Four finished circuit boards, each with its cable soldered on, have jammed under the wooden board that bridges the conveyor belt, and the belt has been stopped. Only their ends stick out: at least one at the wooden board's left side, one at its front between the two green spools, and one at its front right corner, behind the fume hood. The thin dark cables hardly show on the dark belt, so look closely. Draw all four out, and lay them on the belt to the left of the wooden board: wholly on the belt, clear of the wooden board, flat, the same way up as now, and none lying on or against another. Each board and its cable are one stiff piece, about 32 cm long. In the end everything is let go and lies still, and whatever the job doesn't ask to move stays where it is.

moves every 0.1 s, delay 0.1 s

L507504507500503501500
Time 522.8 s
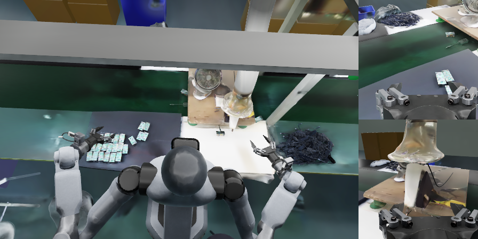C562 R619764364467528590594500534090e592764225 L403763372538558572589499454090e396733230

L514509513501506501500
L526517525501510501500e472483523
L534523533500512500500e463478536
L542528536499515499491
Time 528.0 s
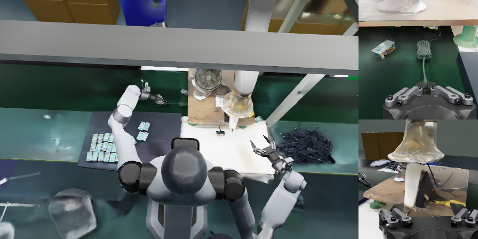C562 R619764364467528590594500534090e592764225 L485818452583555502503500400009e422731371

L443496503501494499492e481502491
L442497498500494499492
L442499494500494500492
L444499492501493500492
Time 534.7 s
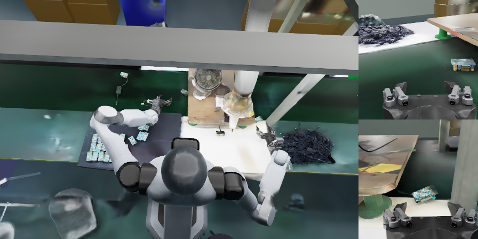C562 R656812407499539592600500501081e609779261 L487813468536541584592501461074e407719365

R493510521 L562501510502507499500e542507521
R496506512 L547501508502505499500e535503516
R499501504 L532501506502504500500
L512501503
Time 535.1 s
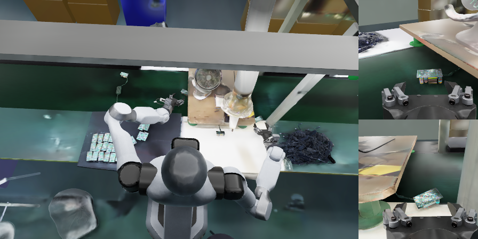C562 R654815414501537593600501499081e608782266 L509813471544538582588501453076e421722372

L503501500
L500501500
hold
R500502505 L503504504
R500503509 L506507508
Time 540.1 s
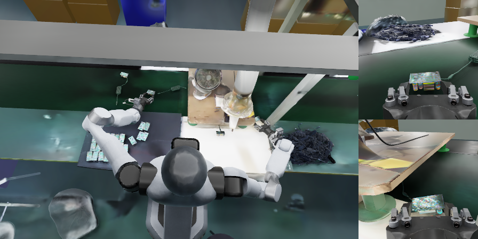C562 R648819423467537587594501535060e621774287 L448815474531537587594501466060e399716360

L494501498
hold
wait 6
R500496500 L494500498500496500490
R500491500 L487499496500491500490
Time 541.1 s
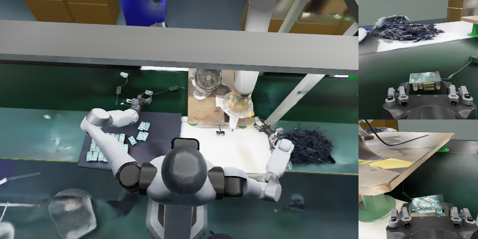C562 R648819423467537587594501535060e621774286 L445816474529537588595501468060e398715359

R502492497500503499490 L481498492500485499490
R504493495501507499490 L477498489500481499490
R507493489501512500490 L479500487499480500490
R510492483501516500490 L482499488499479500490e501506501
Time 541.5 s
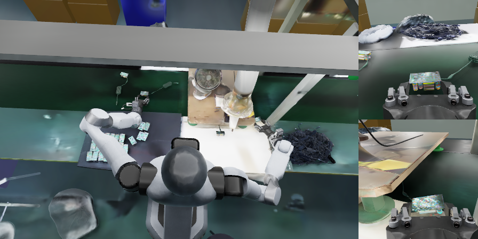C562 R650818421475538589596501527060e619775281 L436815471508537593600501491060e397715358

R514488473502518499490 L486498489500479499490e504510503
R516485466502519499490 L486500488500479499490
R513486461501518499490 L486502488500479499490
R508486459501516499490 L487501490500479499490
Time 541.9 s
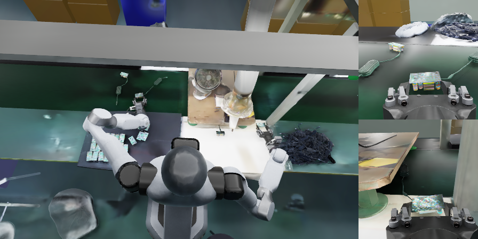C562 R656818411497539592600501503060e610780266 L428814467481537591598501520060e399717360

R504489458501515499490 L486502490500479500490
R504490457502515499490 L485501491500478500490e516516510
R503491466502512499490 L484503491500478500490e517517509
R504493474501510499490 L484504491500479499490
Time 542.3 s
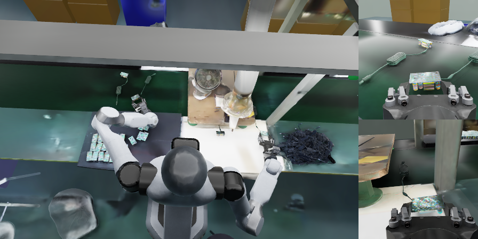C562 R659816391521538590597501477060e593783250 L420815461450537578585501553060e408722365

R502492488501505499490 L488504494500484500490
R500494497 L490504496501487500490
R501494501 L493505497500491500490
R501494501 L495504498500495500490
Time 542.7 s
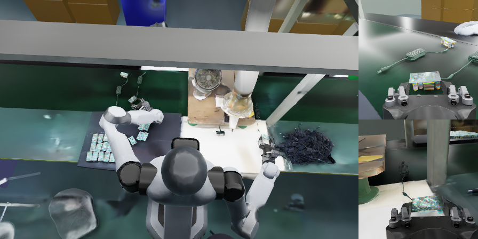C562 R660815386527538589596501470060e587784246 L416817459435537566571500570060e414726369

R501494501 L496502499500498500517
R501495501 L498501499500499500517e506495504
R501497501 L499501499500499500514e506495504
R500497501 L499498501500500501505
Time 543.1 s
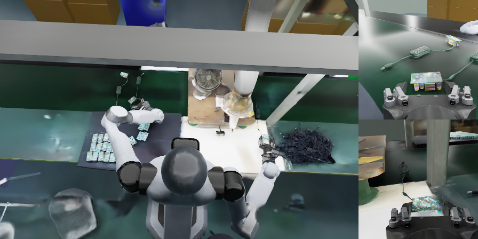C562 R660814386527537589596501471060e587784246 L415818458433538564569500573073e416726370

R500498500 L498500500
hold
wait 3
R500498488500499500490 L504492495500501500500
R500496476501498500490 L509484490500502500500
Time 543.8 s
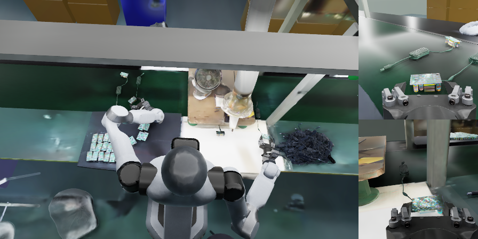C562 R660814385527537589596501471060e587783244 L415817458433537564569500572076e416725369

R502495455500497500490 L507471483499509499500
R501496441500495500490 L502464476498515499500
R503499431499494499490 L489465470498519499500
R502503428498494500490 L485470469498522498500
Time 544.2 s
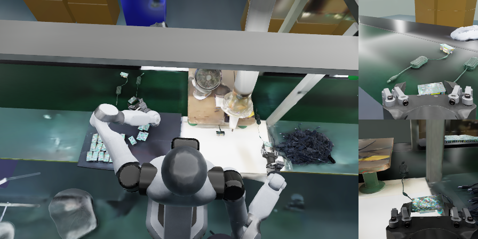C562 R659811367520535591598501479060e583775233 L415805451443538573579501561076e403714362

R499505427498492501490 L474476467497522498500e425483418
R496505428498490500490e498461468 L472479468497522498500e430493401
R491504428498487500490e502460472 L467483468498520498500
R485503429497484500490 L467483471498520498500
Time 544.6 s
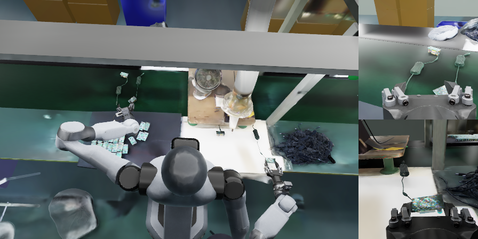C562 R656811343508536593600500491060e580764220 L406796441467541585594502535076e378706335

R476498437498482500490 L469488477498516498500
R467494444499481500490 L474489484500511498500
R457488470500483500490 L486493494501505500500
R450484492501485501490e504463485 L492495500
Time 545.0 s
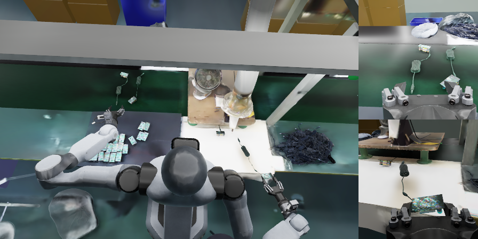C562 R642809316480537590598500522060e581750212 L395792431491544589600501509076e367713295

R442480517502488501490e504462485 L502496502
R440484527500491501490 L501497501
R439482538501493501490 L501497501
R443483543501495501490e498490496 L501498501
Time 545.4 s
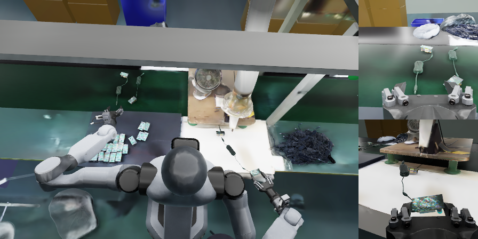C562 R620801323466536587593500536060e581739208 L394791431491544589600501510076e367714293

R444484547502496501490e503493499 L501499501
R444487547501496501490
R446488549
R447488551
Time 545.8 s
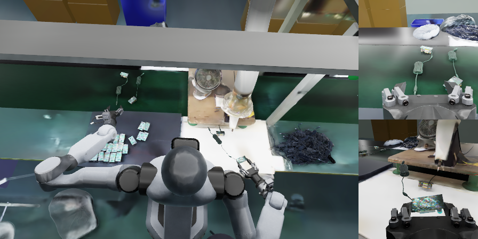C562 R602797340463535586592500539060e581738207 L394791431491544590600501510076e367714293

R447489551
R447490551501500501490
R446491551
R445492551
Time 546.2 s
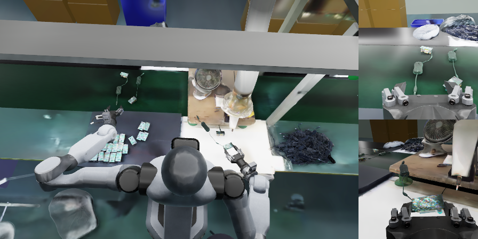C562 R580794363464535586592500539060e586749214 L394791432491544590600501509076e367713293

R446493551502500501490
R446495550502501501490
R445495549501501501490
R445494550
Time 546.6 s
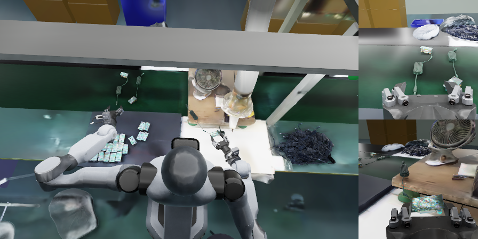C562 R561793384466535587593500536060e591768229 L394791432491544590600501509076e367713293

R445493550501500501490
R446495550
R446495550e485540570
R447495551500500501490e483532572
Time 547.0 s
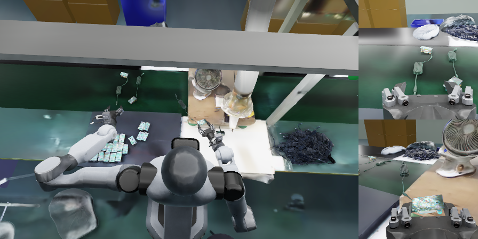C562 R540792405467535588594500535060e587787254 L394791432491544590600501509076e367713293

R448497551500502501490
R446498550500503500490
R447504549499505500490e493507577
R447508549499506499490e474506569
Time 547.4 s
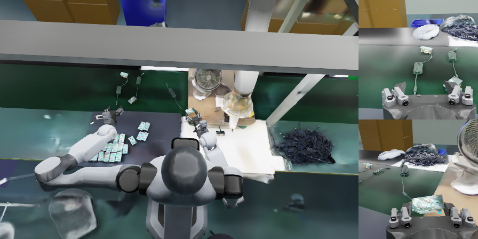C562 R523791423471535589595501531060e581797279 L394791432491544590600501509076e367713293

R449520547498510499490
R452528546498514500490
R468545541498515500490
R482555538498515499490e487490546
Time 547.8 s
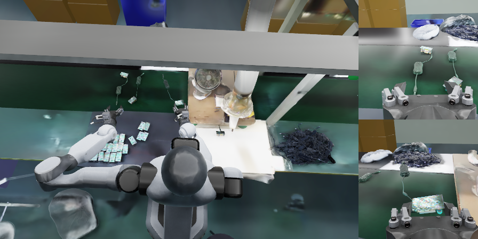C562 R503798446488535593599502512060e562799303 L394791432491544590600501509076e367713293

R498552528498510498490e505490538
R503538520499504497490
R508526511499503499490
R504517506
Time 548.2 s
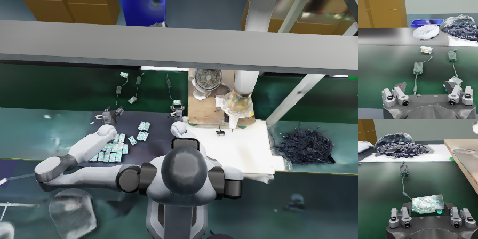C562 R503815456500537593600501500060e559796315 L394791432491544590600501509076e367713293

R501505504e511496512
R500501502e511496511
hold
R498500500
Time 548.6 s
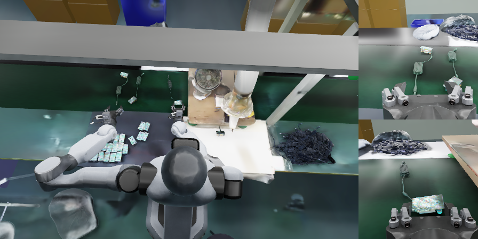C562 R504819457501538593600501498060e562795317 L394791432491544590600501509076e367713293

hold
hold
hold
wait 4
R500500500500500499515
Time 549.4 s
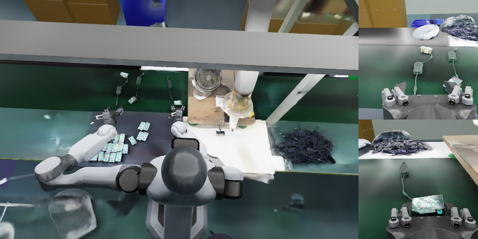C562 R504819457501537593600501499060e562795318 L394791432491544590600501509076e367713293

R500500500500500499515
R500500500500500500513
hold
hold
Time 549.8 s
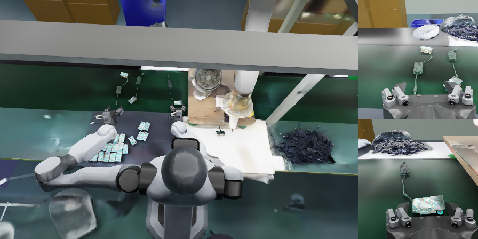C562 R503819457501537593600501499073e562795318 L394791432491544590600501509076e367713293

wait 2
R500490495
R500480491
R491467477500503501500
R485461464499505500500e495501497
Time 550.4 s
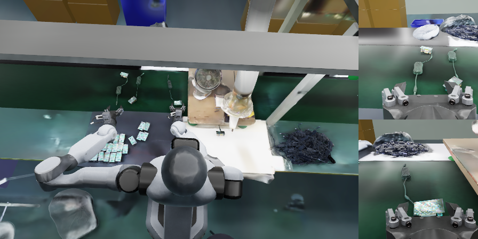C562 R503814454503538592600500497073e561796316 L394791432491544590600501509076e367713293

R479464451499505501500e495503491
R485468446499505501500
R506480445497503502500
R526482449e533505475
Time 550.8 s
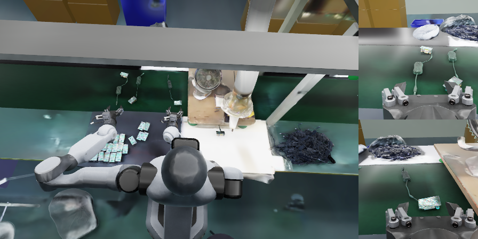C562 R499801435510541591599500489073e560797311 L394791432491544590600501509076e367713293

R548485456499500500500e555500477
R551486460499498500500
R556489464499497501500
R559492467499497501500
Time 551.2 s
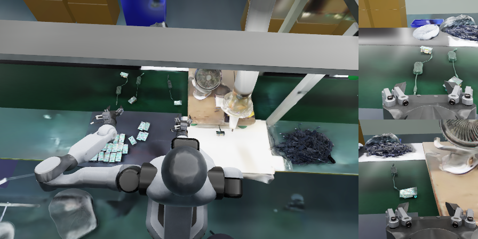C562 R517797417509543590600500490073e579796299 L394791432491544590600501509076e367713293

R561497469499498500500e573472467
R560501469498498500500e576460467
R560508470498498500505
R558514471498499500505
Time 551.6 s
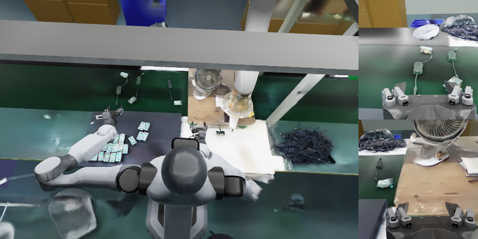C562 R542797404505546589600501494074e608784284 L394791432491544590600501509076e367713293

R557524470497500499500
R556527470496500499500
R555527471495500499500
R554523473496500499500e533428482
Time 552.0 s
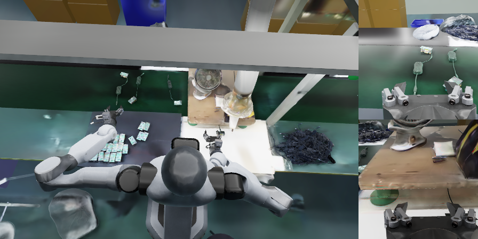C562 R565806392504549587600501494078e630758270 L394791432491544590600501509076e367713293

R542516479497499499500e523441491
R532510484497500499500
R516503493
R504502498
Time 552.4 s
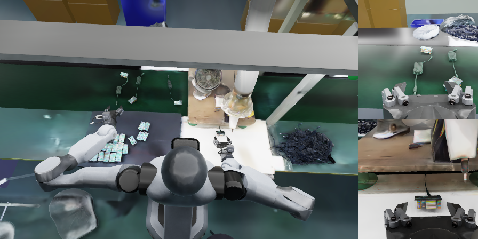C562 R580812384504552585600501494078e640736267 L394791432491544590600501509076e367713293

R500500500
hold
R500504506500500500495
R499507512500500500495
R500510518
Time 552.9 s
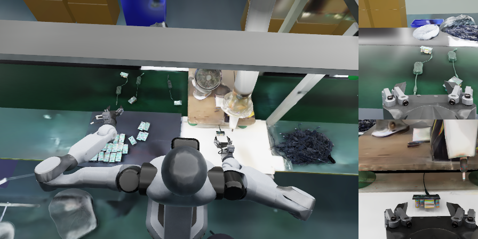C562 R580812385504553585600500495077e640735267 L394791432491544590600501509076e367713293

R500512522
R501511520500499500500
R502509517
R502507512
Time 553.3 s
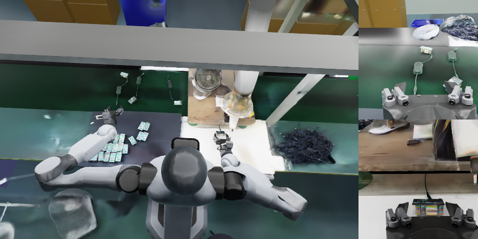C562 R580817393504553585600500496074e636746267 L394791432491544590600501509076e367713293

R501505508e494513499
R500502504500500500460
R501500502500501500460
R500500501500500500460
